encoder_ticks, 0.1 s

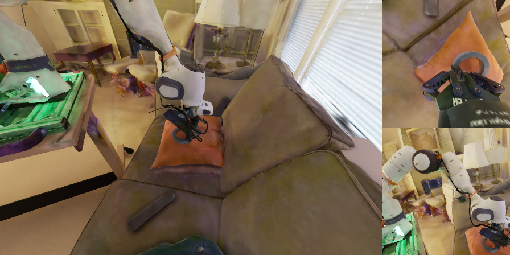R joints -26 65 -3 -95 6 157 -56, 526 -303 177, -5 0 -100, -37 93 2, 17. Camera 355 -744 685, 28 68 -68, 93 -37 1
1754,2782,2015,967,2120,3834,1416,17

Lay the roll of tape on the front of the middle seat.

1714,2759,2019,923,2110,3855,1370,0
